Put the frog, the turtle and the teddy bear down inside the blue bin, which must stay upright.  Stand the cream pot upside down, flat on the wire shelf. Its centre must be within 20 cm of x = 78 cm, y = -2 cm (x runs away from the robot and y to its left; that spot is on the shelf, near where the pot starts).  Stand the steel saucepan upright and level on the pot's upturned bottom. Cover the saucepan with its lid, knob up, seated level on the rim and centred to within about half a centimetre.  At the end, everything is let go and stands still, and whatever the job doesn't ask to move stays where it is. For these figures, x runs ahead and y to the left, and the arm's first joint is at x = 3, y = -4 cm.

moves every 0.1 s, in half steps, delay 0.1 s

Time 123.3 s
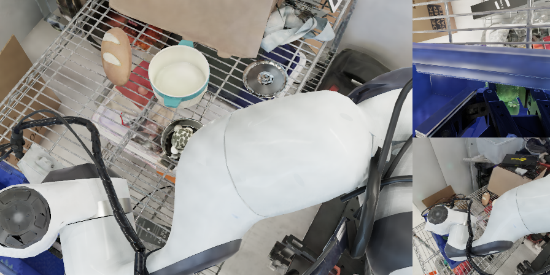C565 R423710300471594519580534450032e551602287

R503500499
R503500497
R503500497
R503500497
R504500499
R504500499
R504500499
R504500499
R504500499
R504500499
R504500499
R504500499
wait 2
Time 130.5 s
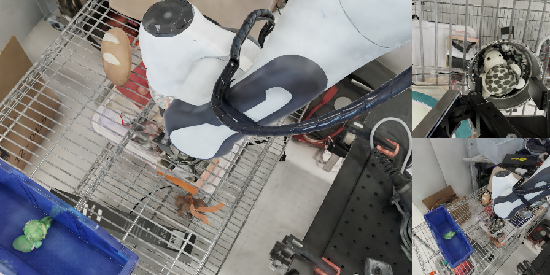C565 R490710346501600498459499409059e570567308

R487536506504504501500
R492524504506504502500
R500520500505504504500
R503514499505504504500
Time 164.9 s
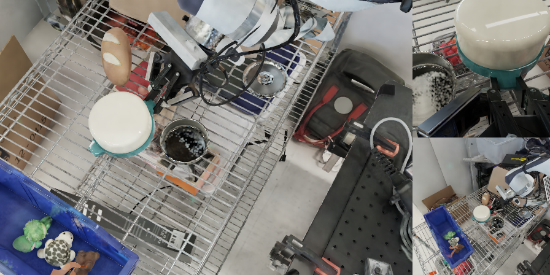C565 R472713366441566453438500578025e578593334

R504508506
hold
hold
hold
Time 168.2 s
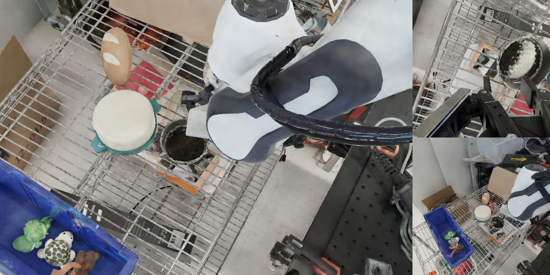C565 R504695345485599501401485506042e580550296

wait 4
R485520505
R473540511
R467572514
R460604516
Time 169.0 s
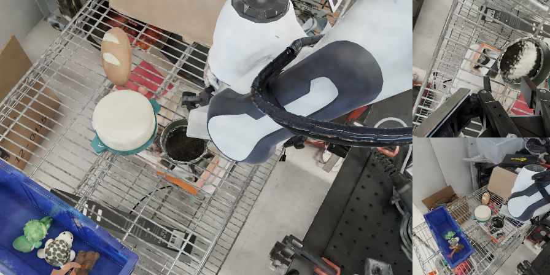C565 R504696345486599501401486506042e579551296

R461610514
R464606512
R474584508
R483562505498502506500
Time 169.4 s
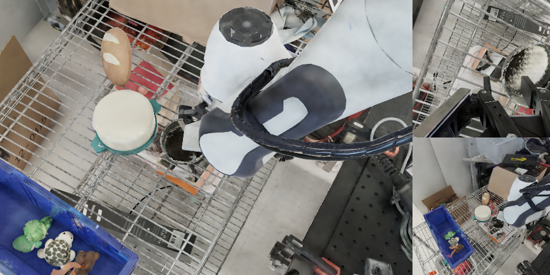C565 R503708345488599502401488505042e573557299

R483538505496502505500
R483524505495502507500
R480516508497500508500
R480514508498500506500
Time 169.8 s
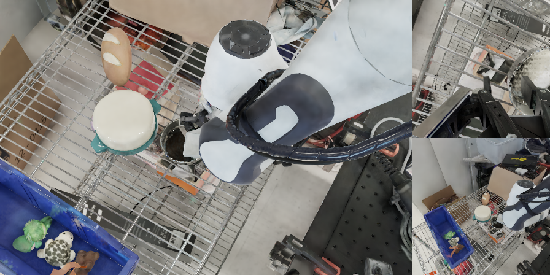C565 R503712344488599502401488506042e571561300

R481514506498500506500
R481516506
R483516507
R489514507
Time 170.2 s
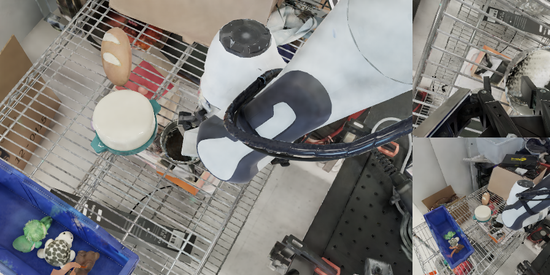C565 R502713344486599501401486506042e571561301

R494510506
R497506503
hold
R499496497
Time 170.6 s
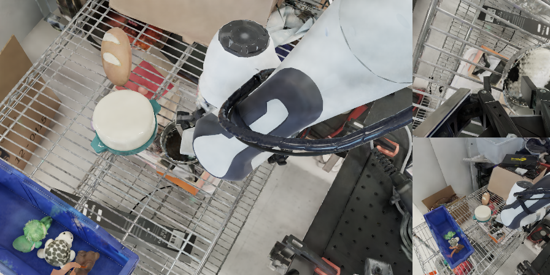C565 R501715345485599501401485506042e570563302

R501496496
R503496497
R503496497
R503496499
R503496499
R503496499
R503496497
R503496499
R503496499
R503496497
R503496497
R503496497
R505496498
R505498498
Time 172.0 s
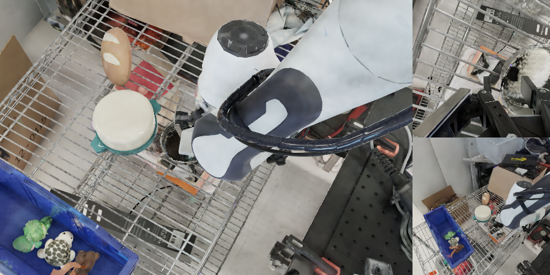C565 R500714345485599501401485506042e570563302

R505500498
R504500499
hold
hold
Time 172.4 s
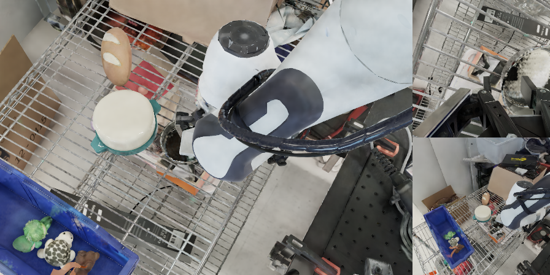C565 R500714345485599501401485506042e570563302

R502500501500500500460
R502500501500500500460
R500500500500500500462
R499500502500500500471
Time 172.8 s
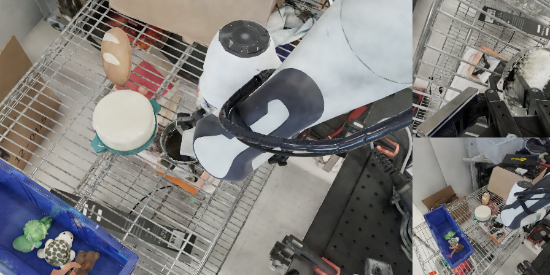C565 R501714345485599501401485506024e570563302

R499500502500500500481
R499500502500500500489
hold
hold
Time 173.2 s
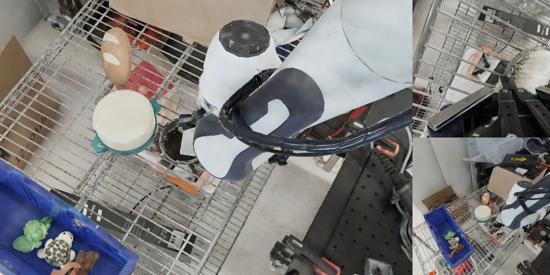C565 R501714345485599501401485506003e570562302

R508478494
R519456490
R516416491
R510384491
R491378495
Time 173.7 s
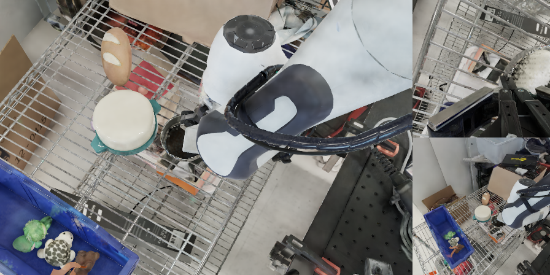C565 R502709345485599502401485506003e572559300

R477386498
R448418509
R424448522
R379478541
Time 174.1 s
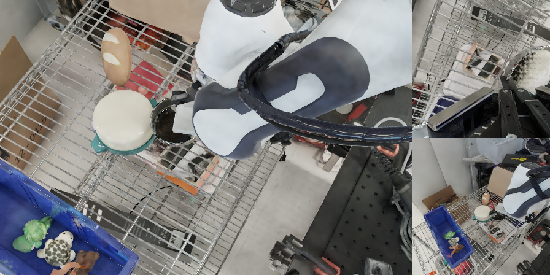C565 R497693345483599501402483506003e578551296

R343498558
R344520563
R359538562502500494497
R400554549503500492497
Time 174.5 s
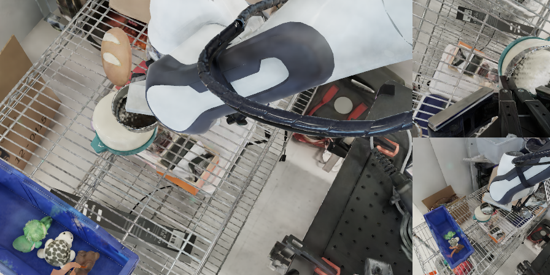C565 R480687350483598500402483506003e573557297

R431560539503500492497
R456556529502500494497
R473550522
R488542515
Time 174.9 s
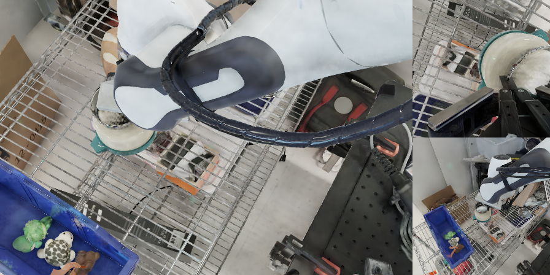C565 R470693353483599500402483506003e566566299

R499536508
R501526509
R497520509
R496516511
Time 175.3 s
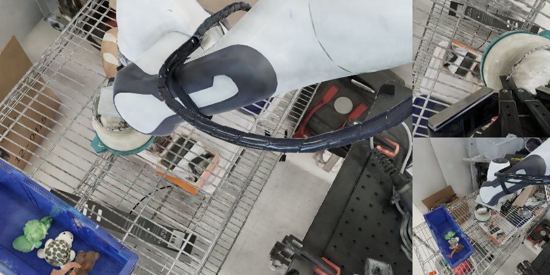C565 R471697353485599500401485506003e565569300

R494514511
R494514511
R494514511
R494514511
R492510510
R493506508
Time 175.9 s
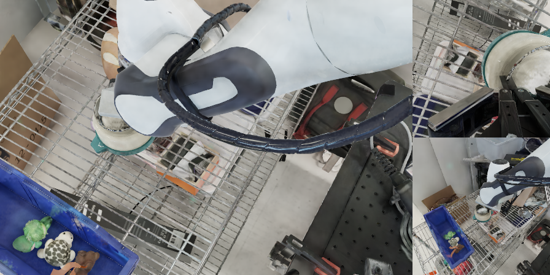C565 R471698354485599501401485506003e565570300

R492502504
R494500500
R497498497
R499498496
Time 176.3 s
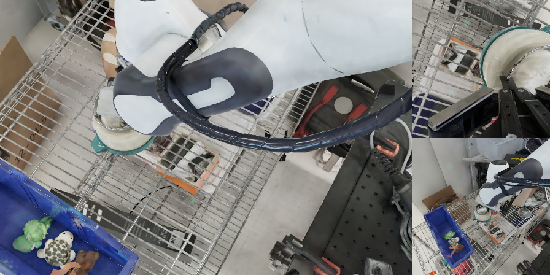C565 R470699355485599501401485506003e564571301

R503498497
R503498499
R504498499
R504498499
R503498499
R503498499
R503498497
R503498497
R503498497
R503498497
R503498499
R503498499
R503498499500500500519
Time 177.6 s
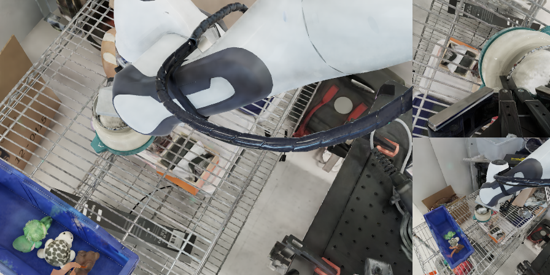C565 R470699355485599501401485506003e564571301

R503498499500500500519
R503498499500500500517
R503500499500500500508
R503500497
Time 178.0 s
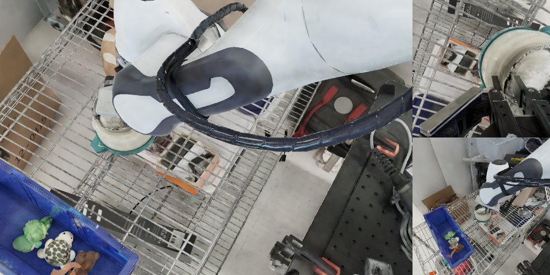C565 R470699355485599501401485506022e564571301

R503500497
R503500497
R503500497
hold
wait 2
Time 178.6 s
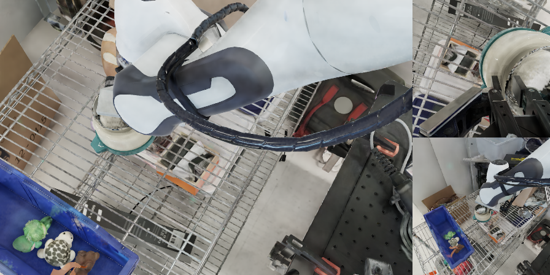C565 R470699355485599501401485506022e564571301

hold
hold
R511478498500500500518
R524458494500500500518
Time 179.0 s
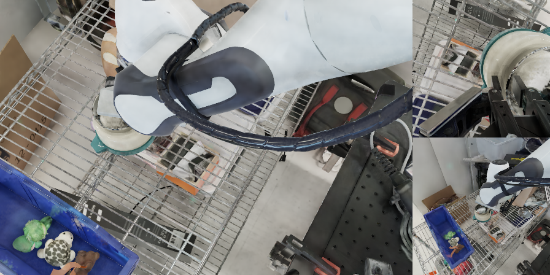C565 R470698354485599501401485506024e565570301

R536442500501500498515
R544432507501498498506
R561448531500498494500
R575470550499498491500
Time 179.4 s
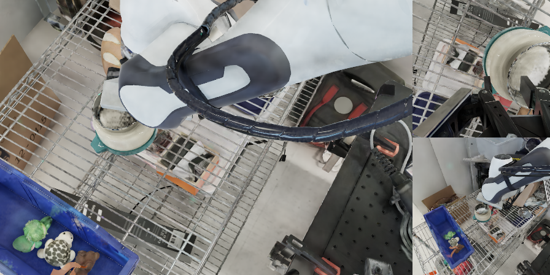C565 R473691355485599501401485507040e568565300

R611494570498498489500
R637508585497498486500
R661522590497496486500
R672528589497496486500
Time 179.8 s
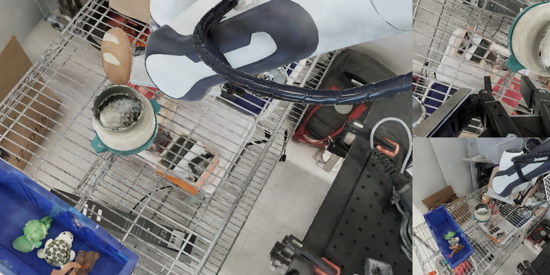C565 R488690365489599502401489508040e573560303

R674534584497496486500
R671538581498496487500
R653538572500496489500
R638536566501496492500
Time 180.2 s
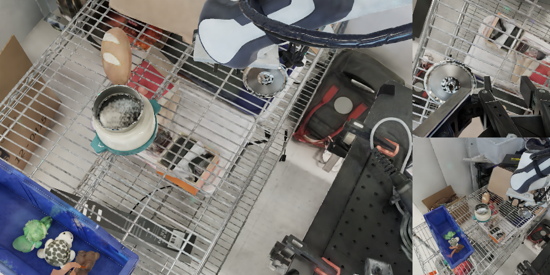C565 R514696378497600500400497508040e578558309

R607526545500496494500
R583516528501496496500
R546506514
R520498509
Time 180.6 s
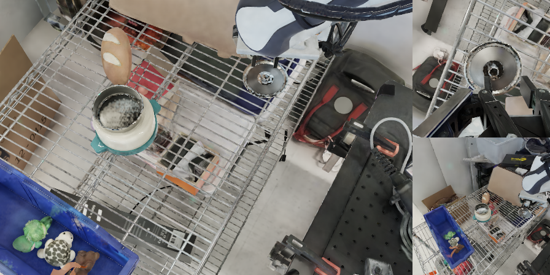C565 R532701384501600499400501508040e582557313

R504494508
R499492510
R499494510
R499494510
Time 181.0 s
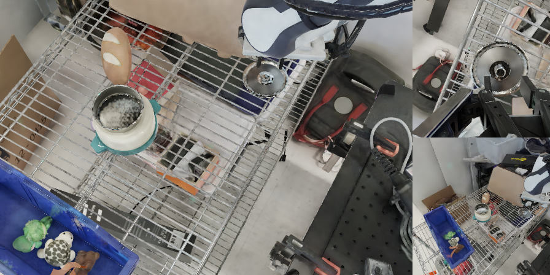C565 R533701384501600499400501508040e582557313

R499496510
R501498509
R502498507
R501500504
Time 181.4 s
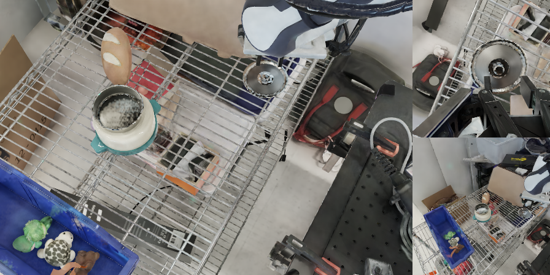C565 R533701385500600500400500506040e582556313

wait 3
R490518509
R483534517
R483562517
R484588515
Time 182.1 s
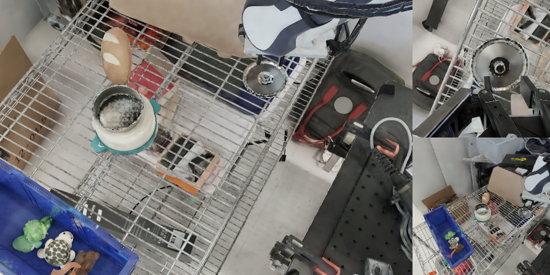C565 R533701385501600500400501506040e582557313

R485594512
R487588508
R490568503
R495550496
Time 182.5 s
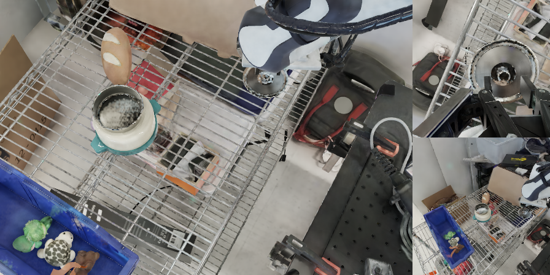C565 R534711386502600501400502505040e579563316

R492532497496502505500
R492520499496502505500
R491516501496502505500
R489514500498502506500
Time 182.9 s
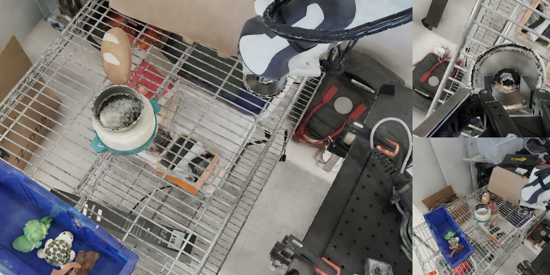C565 R534714385503600501400502505040e578565317

R489514500498502506500
R490514499496504505500
R492514499
R495512502
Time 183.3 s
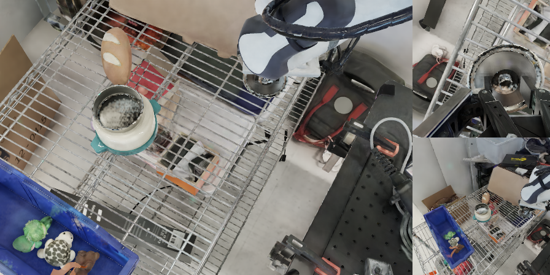C565 R534715385501600500400501505040e578565318

R494508504
R494504504
R495500502
hold
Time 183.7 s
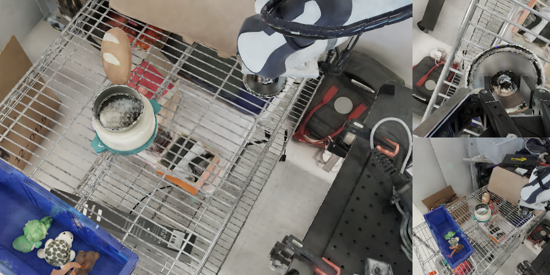C565 R533716385500600499400500506040e578566319

hold
hold
R503500497
R503500497
R503500497
R503498497
R503498497
R503498497
R503498497
R503498497
R503498497
R503498497
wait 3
R503498499500500500460
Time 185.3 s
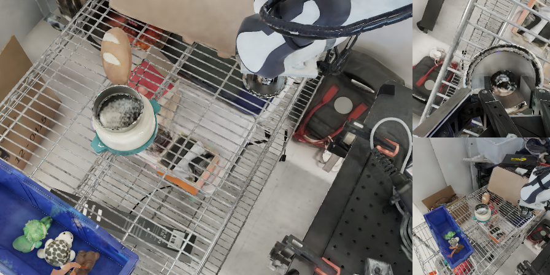C565 R533716385500600499400500506040e578567319

R503498499500500500460
R503498499500500500463
R503500499501500498472
R503500497501500498482
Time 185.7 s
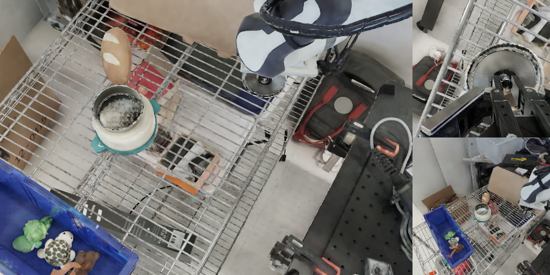C565 R533716386500600499400500506018e578567319

R503500497501500498483
R503500497501500498483
R503500497500500500483
R501500498
R501500498
